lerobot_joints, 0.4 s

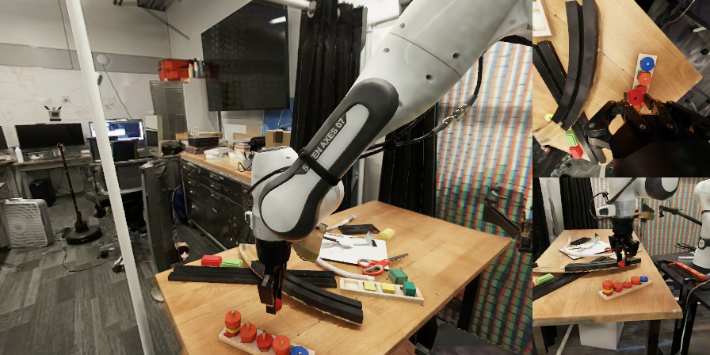R joints 14 6 -2 -140 2 145 -16, 474 104 97, -3 1 -100, -44 90 2, 35. Camera 134 462 512, 68 -68 -25, -71 -70 -2
{"j1.pos": 13.7, "j2.pos": 5.6, "j3.pos": -1.6, "j4.pos": -139.5, "j5.pos": 2.4, "j6.pos": 144.7, "j7.pos": -15.5, "grip.pos": 43}

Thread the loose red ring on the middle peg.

{"j1.pos": 15.8, "j2.pos": 6.2, "j3.pos": -0.2, "j4.pos": -143.5, "j5.pos": 0.9, "j6.pos": 150.8, "j7.pos": -10.5, "grip.pos": 0}
